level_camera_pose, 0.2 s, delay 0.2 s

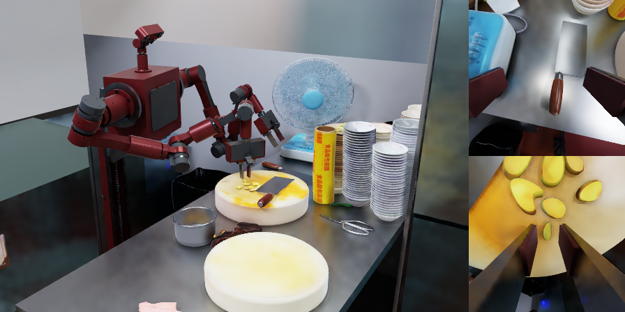R 45 761 1857, 0 100 0, -90 0 -43, 25. L 210 733 2216, 53 82 -21, -37 0 -93, 92. Camera 874, 0 34 94, 100 0 0
R511690714500600500410500457025 L553683804553582479463500407092

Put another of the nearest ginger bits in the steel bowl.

R511691715500600500410500456023 L553683804553582479463500407091
